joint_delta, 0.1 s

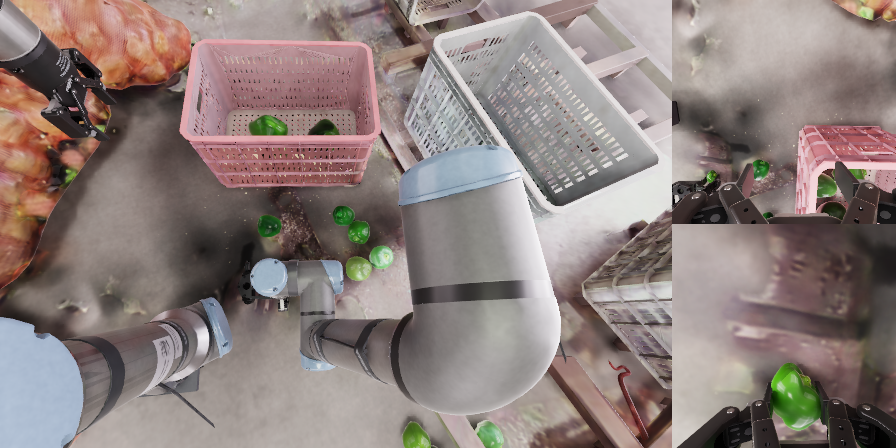R joints -2 -125 -123 -22 90 -3, 155 103 19, 1 0 -100, 100 2 1, 44. L joints -70 -85 -100 -86 86 -70, 470 400 422, 0 -7 -100, 100 0 0, 84. Camera 70 4 905, 31 -8 -95, -8 -99 6

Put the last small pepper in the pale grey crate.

R499504500491502499460 L500500500500500500499
